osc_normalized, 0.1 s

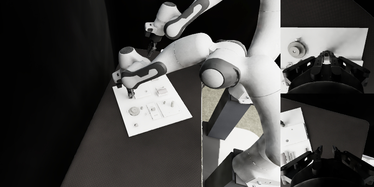R 626 -319 148, 29 10 -95, 32 -95 0, 33. L 666 -11 38, -1 0 -100, 57 -82 -1, 15. Camera 407 676 890, 18 -63 -75, -96 -27 0

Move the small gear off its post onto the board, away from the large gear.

[0.000, 0.000, 0.000, 0.000, 0.000, 0.000, 0.24, -0.005, 0.007, 0.040, 0.001, 0.001, -0.013, -0.30]
